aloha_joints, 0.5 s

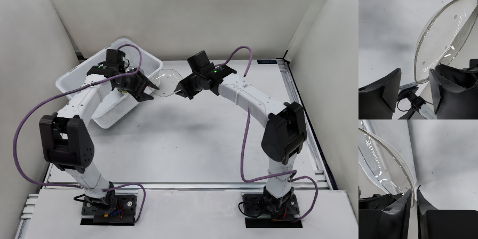R joints 36 112 101 -38 -3 87, 402 40 200, 50 42 -76, -59 -48 -65, 3. L joints -8 100 85 -42 27 -57, 399 141 199, 42 -52 -74, 50 -55 67, 43. Camera -124 22 856, 51 2 -86, 0 -100 -2
[-0.148, 1.751, 1.491, -0.732, 0.472, -1.003, 0.52, 0.624, 1.960, 1.759, -0.662, -0.055, 1.525, 0.03]

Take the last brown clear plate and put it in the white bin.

[-0.158, 1.755, 1.482, -0.718, 0.460, -1.023, 0.53, 0.624, 1.960, 1.759, -0.662, -0.055, 1.525, 0.00]
